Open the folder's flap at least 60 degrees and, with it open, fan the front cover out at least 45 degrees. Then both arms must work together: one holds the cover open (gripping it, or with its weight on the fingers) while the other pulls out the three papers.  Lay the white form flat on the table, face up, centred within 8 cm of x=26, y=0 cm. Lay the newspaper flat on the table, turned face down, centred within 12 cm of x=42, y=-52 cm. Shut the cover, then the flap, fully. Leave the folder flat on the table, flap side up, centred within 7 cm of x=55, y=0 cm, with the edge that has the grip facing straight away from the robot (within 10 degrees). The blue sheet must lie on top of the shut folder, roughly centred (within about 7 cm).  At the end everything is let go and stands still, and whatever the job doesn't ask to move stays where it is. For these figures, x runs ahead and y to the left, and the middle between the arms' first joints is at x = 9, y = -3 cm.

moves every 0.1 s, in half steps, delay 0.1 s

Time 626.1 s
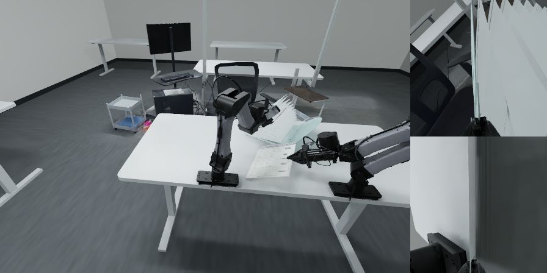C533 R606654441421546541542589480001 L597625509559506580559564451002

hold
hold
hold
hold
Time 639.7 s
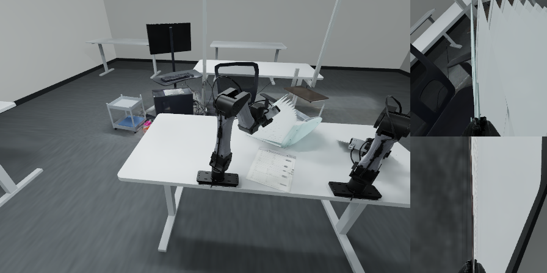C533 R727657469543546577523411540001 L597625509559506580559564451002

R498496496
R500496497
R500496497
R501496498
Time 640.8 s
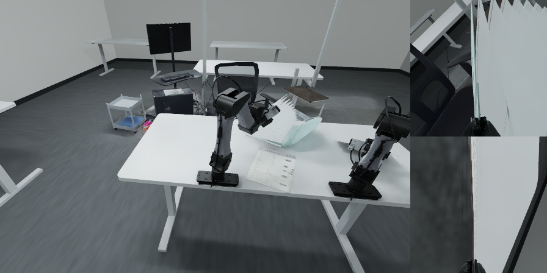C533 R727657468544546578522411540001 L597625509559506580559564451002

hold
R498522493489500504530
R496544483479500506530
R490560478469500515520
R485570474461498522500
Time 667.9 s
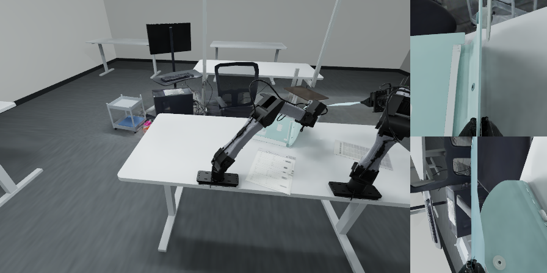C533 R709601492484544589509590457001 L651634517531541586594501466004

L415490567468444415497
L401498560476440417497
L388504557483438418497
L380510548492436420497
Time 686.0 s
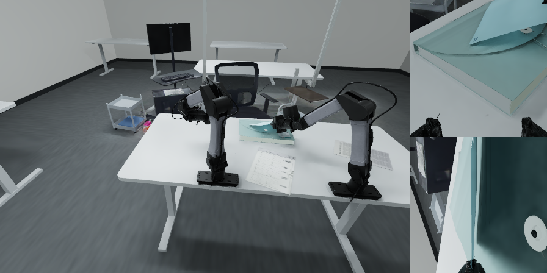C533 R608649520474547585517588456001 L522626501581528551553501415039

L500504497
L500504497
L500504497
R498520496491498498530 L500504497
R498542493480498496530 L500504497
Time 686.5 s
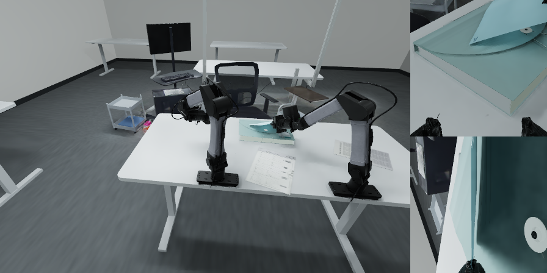C533 R608649520474547584517588456010 L522626501581528551553501415039

R501556483467500493520 L500504497
R506562474458500488500 L500504497
R513552454458496485500 L500504497
R519544437459494483500 L500504497
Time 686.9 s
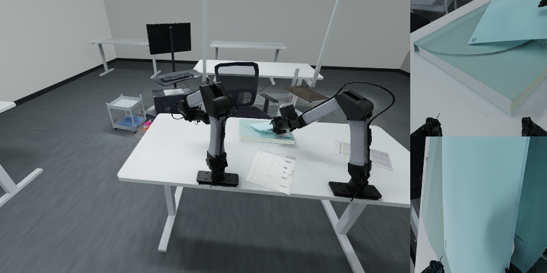C533 R609656517480562576522578442030 L522626500581529551553502415039

R533526418468486478500 L501504498
R538494409480478478500 L501502498
R555446405503468479500 L501502498
R569416406518458476500
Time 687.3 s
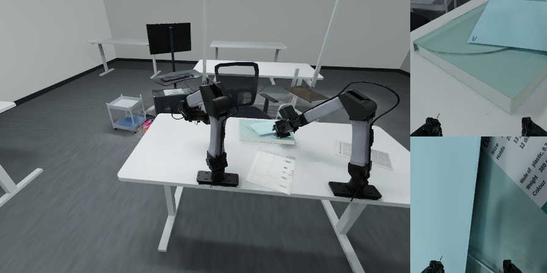C533 R615656505481570569535570438030 L522626500581529551553502415039

R578406411526454475500
R580404421532450475500
R583410424533450473500
R583416421533448470500
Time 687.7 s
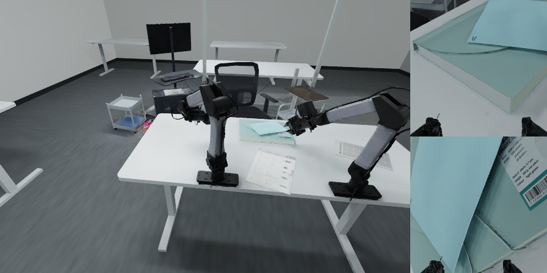C533 R627638494473560576552575459030 L522626500581529551553502415039

R589420423530458473500
R598424425528470476500
R566462444517478483500
R529500459506482487500
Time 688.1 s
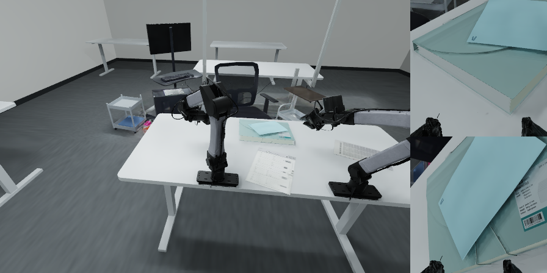C533 R642622487471548583561576477030 L522626500581529551553501415039

R499530473495484490500
R495536478492486494500
R496526483495490496500
R496520486497490497500
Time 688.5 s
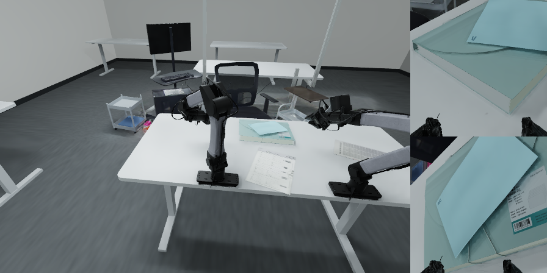C533 R642626485470551580565573478030 L522626500581529551553501415039

R499514489498494499500
R500502494
R500494497
R501490498
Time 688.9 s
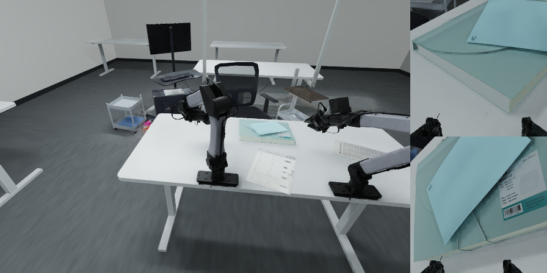C533 R641628484468553579566572479030 L522626500581529551553501415039

R503492500
R502494501
hold
hold
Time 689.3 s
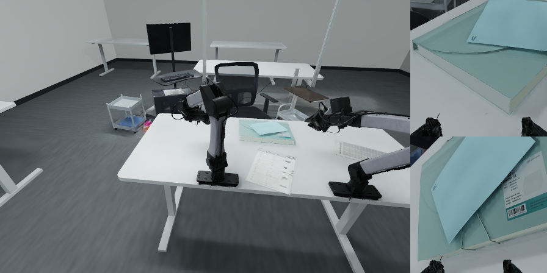C533 R641627484467552579565573480030 L522626500581529551553501415039

hold
hold
hold
hold
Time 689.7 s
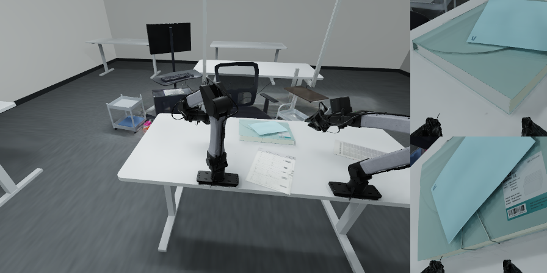C533 R641627484467552579565573480030 L522626500581529551553501415039

hold
hold
hold
hold
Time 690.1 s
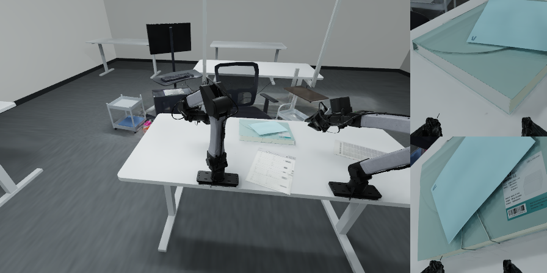C533 R641627484467552579565573480030 L522626500581529551553501415039

hold
hold
hold
hold
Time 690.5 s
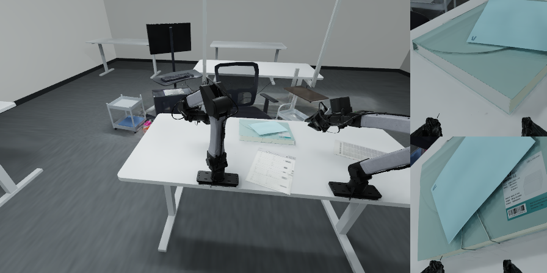C533 R641627484467552579565573480030 L522626500581529551553501415039

done
